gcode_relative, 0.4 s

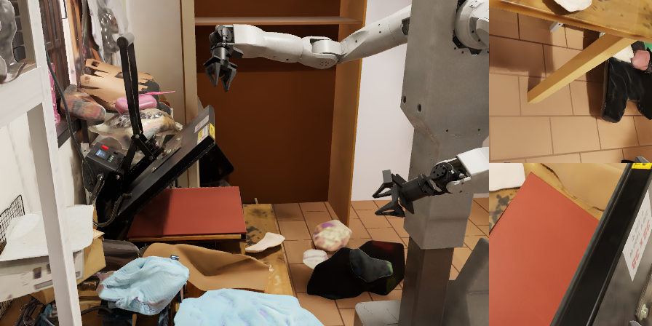R 749 -190 484, 2 69 -72, 81 40 42, 47. L 318 254 217, 67 -48 -57, -15 -84 53, 55. Base. Camera 824 1511 819, -9 -94 -34, -100 9 0

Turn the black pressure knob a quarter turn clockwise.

T1 G91 G1 X0.0 Y0.0 Z0.0 A0.0 B-0.1 C0.1 S47.2
T2 G91 G1 X-0.2 Y-0.8 Z-0.2 A0.0 B0.0 C0.0 S54.6
M100 (base) 9.4 0.0 0.0
